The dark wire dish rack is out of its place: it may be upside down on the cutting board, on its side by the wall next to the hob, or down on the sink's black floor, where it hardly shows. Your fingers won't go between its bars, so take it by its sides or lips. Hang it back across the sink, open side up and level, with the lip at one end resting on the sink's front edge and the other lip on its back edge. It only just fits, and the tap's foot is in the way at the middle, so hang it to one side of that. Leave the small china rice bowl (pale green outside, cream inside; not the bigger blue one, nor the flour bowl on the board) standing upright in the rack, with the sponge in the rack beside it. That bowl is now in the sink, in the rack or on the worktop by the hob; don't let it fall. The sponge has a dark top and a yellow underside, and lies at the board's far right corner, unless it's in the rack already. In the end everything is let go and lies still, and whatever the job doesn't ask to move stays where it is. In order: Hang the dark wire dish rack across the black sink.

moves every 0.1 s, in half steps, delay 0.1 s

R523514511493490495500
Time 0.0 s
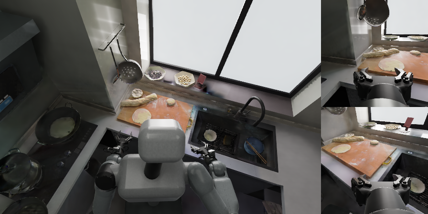C554 R577800383475558578596504528090e596732234 L440800407510530595600498490090e422775248

R545528523485480492500
R545518527491484491500
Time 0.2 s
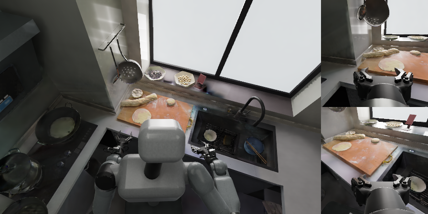C554 R579802384472561574595504532090e599732237 L440800407510530595600498490090e422775248

R542518528491484491500
R547530525487480490500e580470572
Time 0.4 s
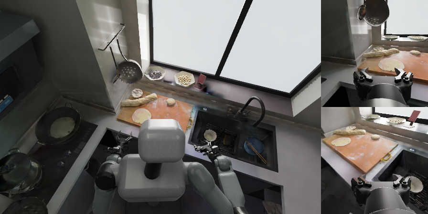C554 R584804386470565570593503537090e606731243 L440800407510530595600498490090e422775248

R552528530489480490500e578464574
R549532523487478490500
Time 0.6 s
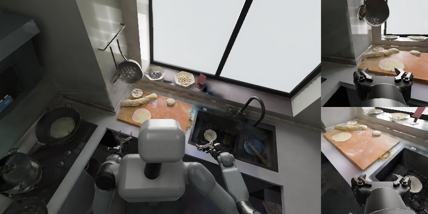C554 R589807389468568566590502543090e613729249 L440800407510530595600498490090e422775248

R553536522485478490500
R557534524488480488500
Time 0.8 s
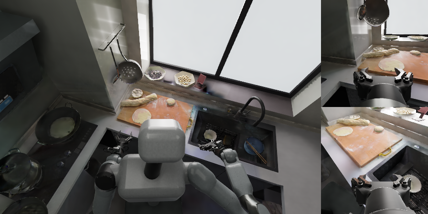C554 R593810390465572559587502549090e619726256 L440800407510530595600498490090e422775248

R555536524490480488500
R555542522489480490500
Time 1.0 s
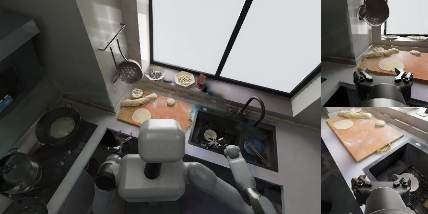C554 R599814393464576554583501555090e624724263 L440800407510530595600498490090e422775248

R558544521487480490500
R558546517487480490500
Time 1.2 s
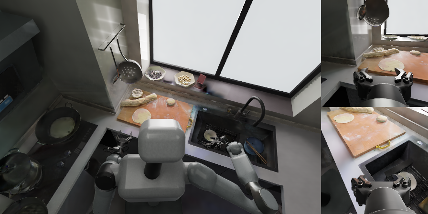C554 R604818395462579549579500561090e628722271 L440800407510530595600498490090e422775248

R558546517489478490500
R559550515487480490500
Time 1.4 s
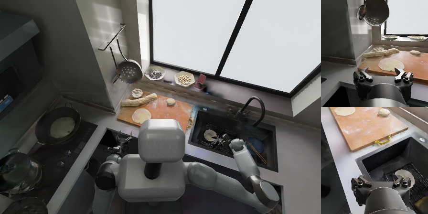C554 R610822396461582543575500567090e632720279 L440800407510530595600498490090e422775248

R537532509491488493500
R535532509493488493490
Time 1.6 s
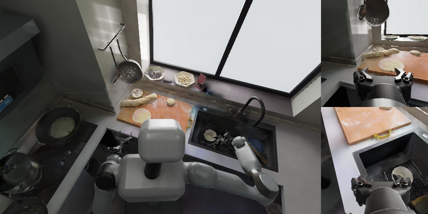C554 R615826397462584538571501571090e634718286 L440800407510530595600498490090e422775248

R543542508493482493490
R559552511491482491492
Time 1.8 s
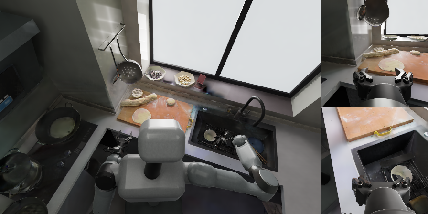C554 R618829398461586534567500574085e635717292 L440800407510530595600498490090e422775248

R536534505493488493500
R534536501493488493486
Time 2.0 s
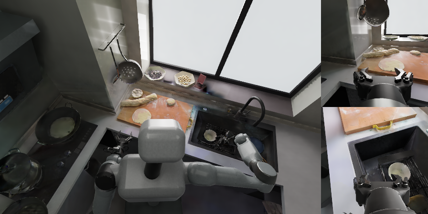C554 R624834400463588530563500578080e636714301 L440800407510530595600498490090e422775248

R542544504493484493486
R558556502489482490490
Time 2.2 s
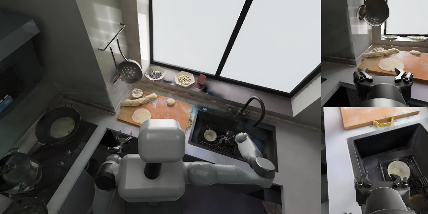C554 R626837400462588528560501580073e636713306 L440800407510530595600498490090e422775248

R536536501493488493500
R537540497493488493482
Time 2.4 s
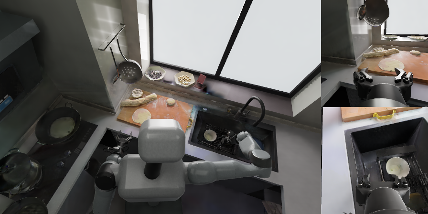C554 R631841401463590524555501583067e636711316 L440800407510530595600498490090e422775248

R540548500495486493482
R549556497493486491487
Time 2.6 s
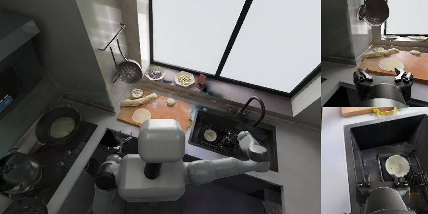C554 R634844401463590522552501585057e634711323 L440800407510530595600498490090e422775248

R533544497493488493500
R525538494495492495488
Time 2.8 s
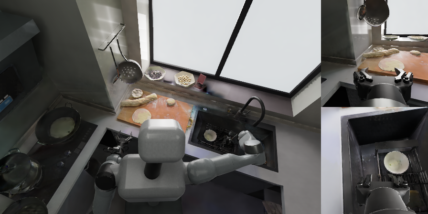C554 R639849401464591519548501587050e632712331 L440800407510530595600498490090e422775248

R517534496496494497488
R517532494497494495491
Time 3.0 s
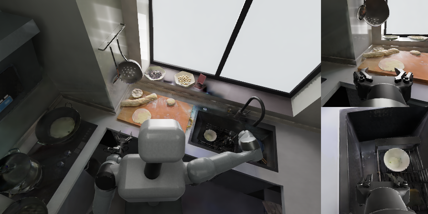C554 R641852401465592517547501589043e631714335 L440800407510530595600498490090e422775248

R510526497496494497500
R508518501
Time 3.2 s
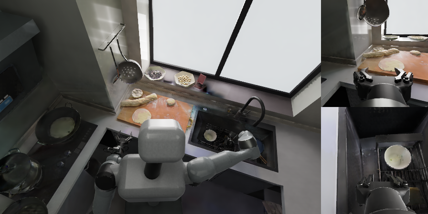C554 R643855401466593515545502589038e630716338 L440800407510530595600498490090e422775248

R508516499498496498500
R506516499
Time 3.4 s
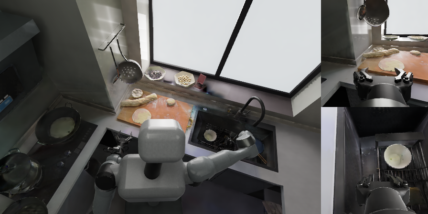C554 R643856401466593515544502590038e629717340 L440800407510530595600498490090e422775248

R504514501
R506514501500496500500
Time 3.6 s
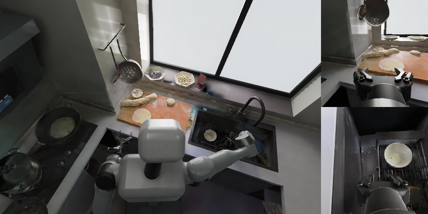C554 R644858401466593514543502590038e628719341 L440800407510530595600498490090e422775248

R504512499
R502508498
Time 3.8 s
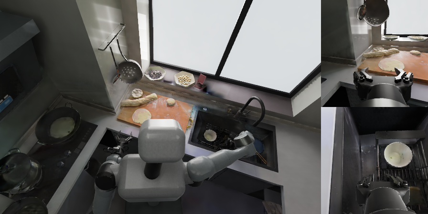C554 R645859401466593514542502591038e627720342 L440800407510530595600498490090e422775248

R498504500
hold
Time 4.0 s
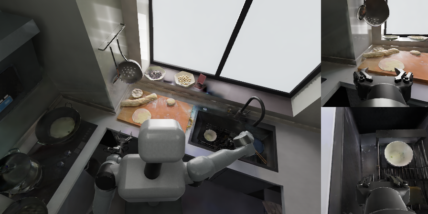C554 R645859401466593514542502591038e627721343 L440800407510530595600498490090e422775248

hold
hold
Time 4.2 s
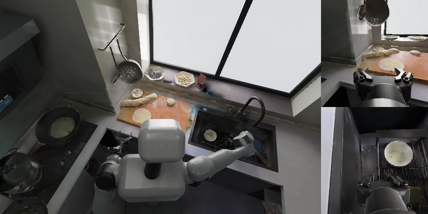C554 R645860401466593514542502591038e627721343 L440800407510530595600498490090e422775248

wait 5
R490524503
R479550507
R469568506
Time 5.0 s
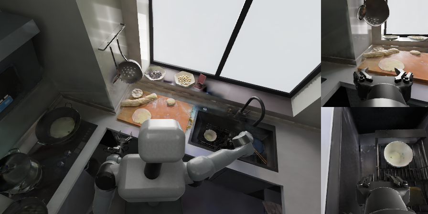C554 R644862402466593514542501591038e626723344 L440800407510530595600498490090e422775248

R469574506
R480554501
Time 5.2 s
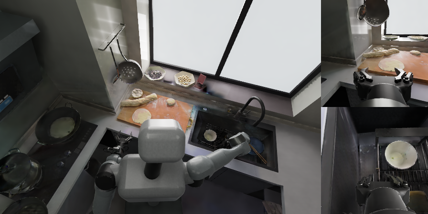C554 R641868403466593514542501591038e623728347 L440800407510530595600498490090e422775248

R482552501
R483552506
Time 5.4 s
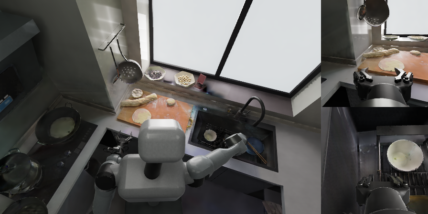C554 R639874403466593514542502591038e621733349 L440800407510530595600498490090e422775248

R484544502
R490522497498496500462
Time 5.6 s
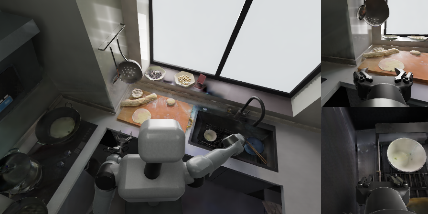C554 R637878404466593514542502591038e619737350 L440800407510530595600498490090e422775248

R500504498500498500462
R502500500500500500474
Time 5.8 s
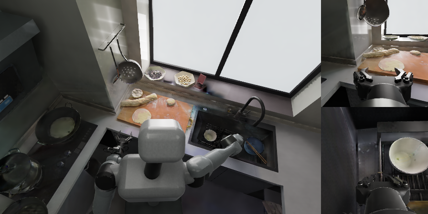C554 R637880404466593513541502591019e617739351 L440800407510530595600498490090e422775248

R502500500500500500490
R502500500500500500490
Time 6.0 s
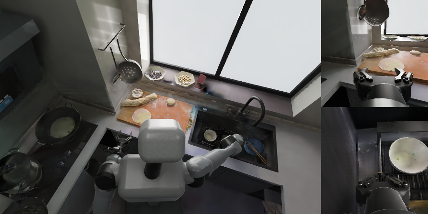C554 R637880404466593513541502591011e617740351 L440800407510530595600498490090e422775248

R500500500500500500490
R498480502
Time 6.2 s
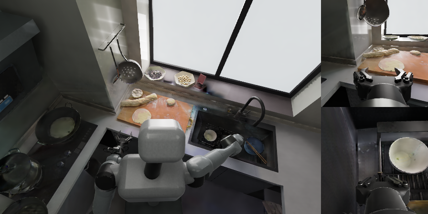C554 R637880404466593513541502591011e618739351 L440800407510530595600498490090e422775248

R496458501
R495442509e535434479
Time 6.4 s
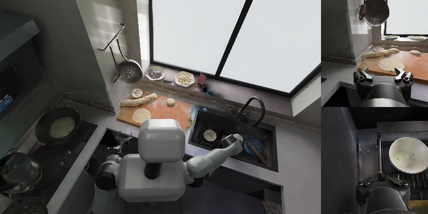C554 R636879402465593512540504592011e619737351 L440800407510530595600498490090e422775248

R496436526e534436473
R497454532508504501490
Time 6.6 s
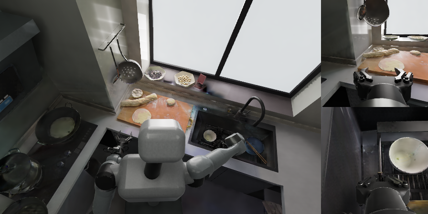C554 R635874401466594510539505592011e622731349 L440800407510530595600498490090e422775248

R498474526506502501490
R504490513
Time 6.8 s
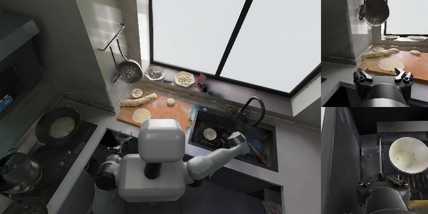C554 R634871403465593511540504592011e623728348 L440800407510530595600498490090e422775248

R504492511
R506492511
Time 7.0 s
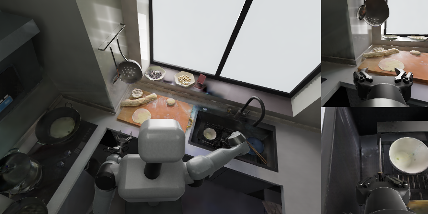C554 R634871404466593512540503592011e623728348 L440800407510530595600498490090e422775248

R506494511
R505494509
R503496507
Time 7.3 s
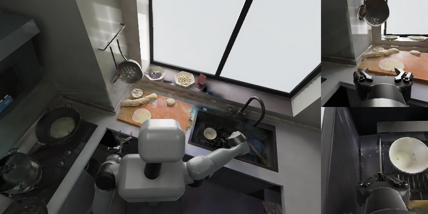C554 R634870404466593512540503591011e623727348 L440800407510530595600498490090e422775248

R499498504
hold
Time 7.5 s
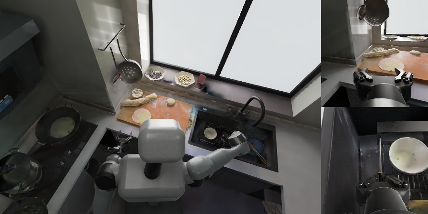C554 R635870405466593512541503591011e624727347 L440800407510530595600498490090e422775248

hold
R494460501
R488420500
R479390507504506503490
